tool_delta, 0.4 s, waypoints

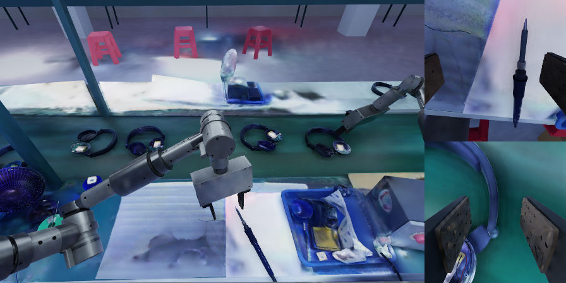R 578 574 692, -15 93 33, 91 0 40, 40. L 42 547 303, 14 98 -11, 94 -10 32, 78. Base. Camera 623, 0 68 74, 100 0 0

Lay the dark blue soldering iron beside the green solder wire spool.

R500500500500500500499 L444537535509489494500 B500500500
